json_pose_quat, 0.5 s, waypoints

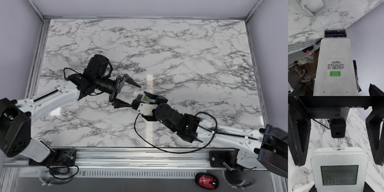R 236 -4 130, 63 62 -47, 77 -40 50, 54. L 245 38 152, -25 -90 -35, 76 -40 50, 85. Camera 20 -7 863, 30 0 -95, 1 -100 0
{"right": {"position": [0.236, -0.004, 0.130], "rotation": [0.045, -0.659, -0.546, -0.515], "gripper": 0.054}, "left": {"position": [0.245, 0.038, 0.152], "rotation": [0.458, 0.767, 0.297, -0.337], "gripper": 0.085}}

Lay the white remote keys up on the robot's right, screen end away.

{"right": {"position": [0.235, -0.037, 0.118], "rotation": [0.068, -0.744, -0.503, -0.435], "gripper": 0.044}, "left": {"position": [0.260, 0.084, 0.142], "rotation": [0.418, 0.832, 0.270, -0.247], "gripper": 0.079}}
